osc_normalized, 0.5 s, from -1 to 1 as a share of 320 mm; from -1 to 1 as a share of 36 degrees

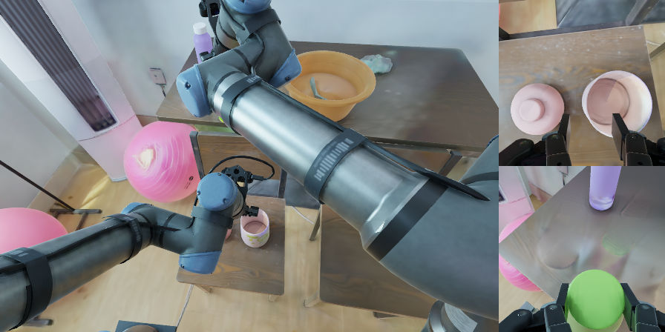R 694 139 543, 54 34 -77, 54 -84 0, 48. L 395 80 225, 31 -4 -95, -15 -99 0, 40. Camera 74 -9 923, 58 8 -81, 9 -100 -4

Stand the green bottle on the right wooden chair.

[-0.011, -0.007, 0.027, 0.000, 0.000, 0.000, 0.81, 0.000, 0.000, 0.000, 0.000, 0.000, 0.000, 0.10]
